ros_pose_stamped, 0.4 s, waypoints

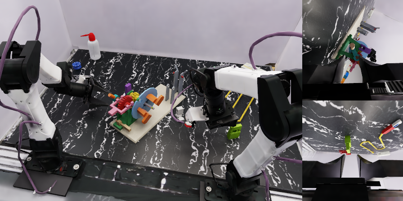R 240 -276 96, 17 -29 -94, 93 38 5, 42. L 288 206 82, 40 -81 -43, 43 -25 87, 48. Camera -351 -97 716, 71 13 -69, 18 -98 0
right_pose: {position: {x: 0.2397, y: -0.2760, z: 0.0957}, orientation: {x: 0.553, y: 0.815, z: -0.075, w: 0.155}}
right_gripper: {position: 0.0425}
left_pose: {position: {x: 0.2875, y: 0.2059, z: 0.0824}, orientation: {x: 0.790, y: 0.304, z: 0.048, w: 0.531}}
left_gripper: {position: 0.0483}

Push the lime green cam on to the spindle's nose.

right_pose: {position: {x: 0.2295, y: -0.2870, z: 0.0942}, orientation: {x: 0.538, y: 0.820, z: -0.105, w: 0.163}}
right_gripper: {position: 0.0430}
left_gripper: {position: 0.0487}
